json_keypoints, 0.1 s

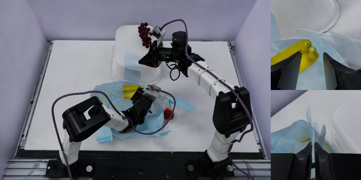R 412 -9 258, 31 92 -26, 83 -39 -40, 6. L 348 -19 85, 95 -22 -21, -28 -90 -34, 39. Camera -168 12 974, 51 1 -86, 0 -100 -1
{"right": {"points": [374.6, -118.7, 289.6, 400.7, -3.8, 263.7, 422.5, -14.1, 253.2]}, "left": {"points": [233.5, 7.7, 110.5, 339.4, -45.0, 74.8, 356.1, 7.5, 94.8]}}

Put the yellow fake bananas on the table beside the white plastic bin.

{"right": {"points": [374.6, -118.8, 289.6, 403.4, -5.0, 262.6, 420.0, -12.9, 254.7]}, "left": {"points": [243.1, 7.9, 105.6, 351.1, -38.5, 67.8, 365.4, 13.2, 89.8]}}
